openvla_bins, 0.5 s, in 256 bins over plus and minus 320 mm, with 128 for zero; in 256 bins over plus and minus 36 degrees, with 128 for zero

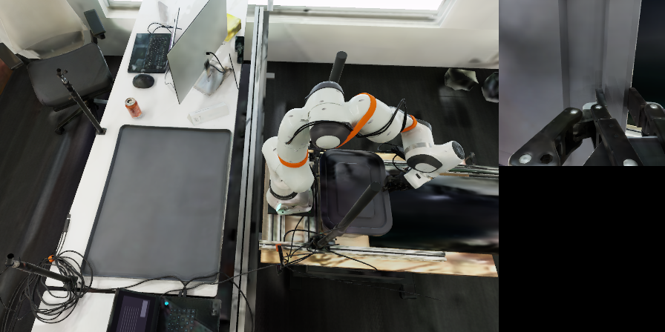R 583 99 1351, -33 43 84, 94 22 26, 28. Camera 1481, 0 -46 -89

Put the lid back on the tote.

128 128 128 128 127 128 133
